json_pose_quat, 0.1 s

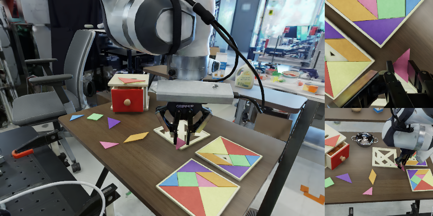R 575 -101 49, 2 0 -100, -69 72 -2, 28. Camera 249 -348 318, 65 64 -41, 71 -70 4
{"arm": {"position": [0.575, -0.101, 0.049], "rotation": [0.010, -0.371, 0.928, -0.006], "gripper": 0.028}}

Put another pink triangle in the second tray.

{"arm": {"position": [0.626, -0.158, 0.047], "rotation": [-0.001, -0.567, 0.824, -0.004], "gripper": 0.001}}
